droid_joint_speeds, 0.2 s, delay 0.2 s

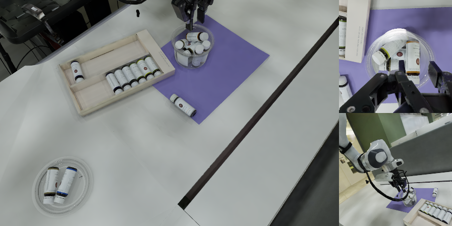R joints -1 24 0 -132 0 164 5, 548 -11 110, 10 -1 -100, 11 99 0, 34. Camera 834 -432 558, -30 34 -89, 74 67 0

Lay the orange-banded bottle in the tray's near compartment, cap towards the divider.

[0.00, 0.07, 0.00, 0.03, -0.01, 0.04, 0.00, 0.58]
